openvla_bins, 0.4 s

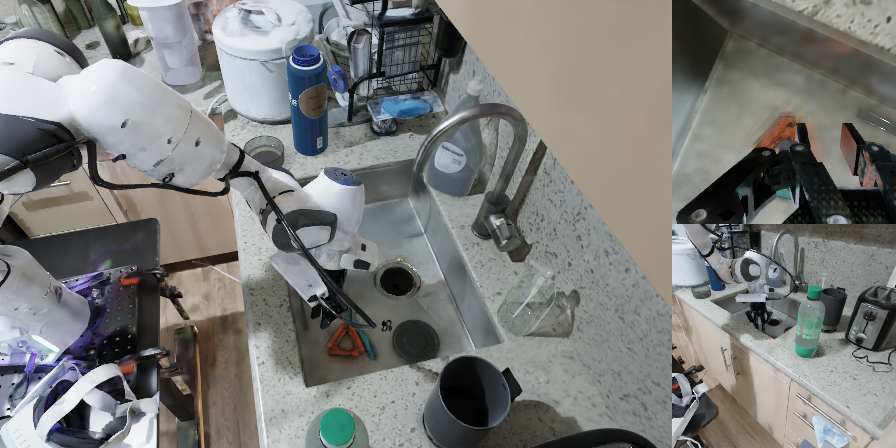R -32 200 951, -13 82 56, -62 -50 60, 30. Camera 822, 0 -62 -79

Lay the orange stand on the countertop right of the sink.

138 144 155 124 85 119 86
